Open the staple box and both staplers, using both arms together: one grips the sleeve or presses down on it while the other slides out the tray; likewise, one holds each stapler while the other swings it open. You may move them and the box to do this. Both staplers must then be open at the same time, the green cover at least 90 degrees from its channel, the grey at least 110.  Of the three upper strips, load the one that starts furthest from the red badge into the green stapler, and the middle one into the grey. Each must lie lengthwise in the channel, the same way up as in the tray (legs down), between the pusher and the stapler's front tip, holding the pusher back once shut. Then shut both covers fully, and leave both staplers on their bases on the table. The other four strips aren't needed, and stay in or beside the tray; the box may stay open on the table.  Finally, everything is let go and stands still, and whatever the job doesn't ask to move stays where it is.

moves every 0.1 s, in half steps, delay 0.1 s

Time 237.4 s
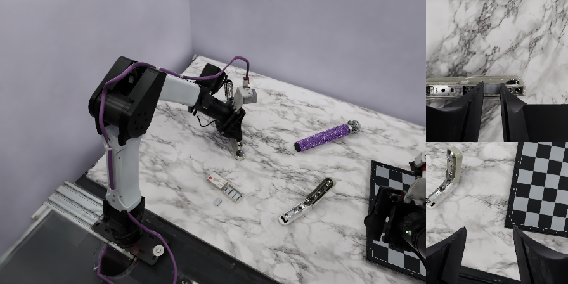C552 R584633302517568571597499477059 L522668387579562499515479403020

L502484503
L501484506
L501484506
L501484506
L503484505
L503484505
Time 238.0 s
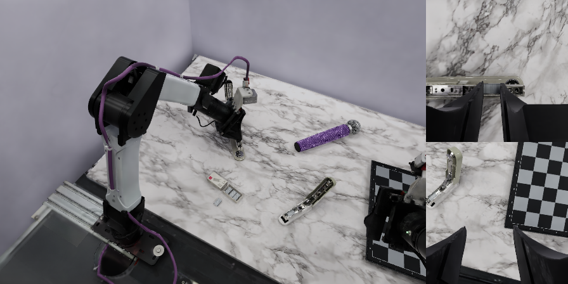C552 R584633302517568571597499477059 L521668387578562498515479403020

L505486509
L506486510505500497500
L507486512507500496500
L507486512507500496500
